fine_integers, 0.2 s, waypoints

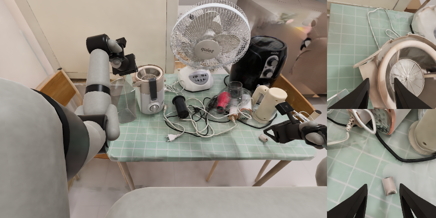R 465 -390 85, 60 21 -77, 33 -94 0, 41. L 699 192 227, 62 -29 -73, -8 -95 31, 31. Base. Camera 63 59 632, 70 0 -72, -1 -100 0
46479,-38996,8461,-28145,-4806,-10132,4090,69916,19195,22687,26501,482,9477,3136,0,0,0

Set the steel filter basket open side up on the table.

46497,-38942,8422,-28159,-4796,-10120,4039,71359,18606,21227,26516,651,9392,3230,-69,-24,-2
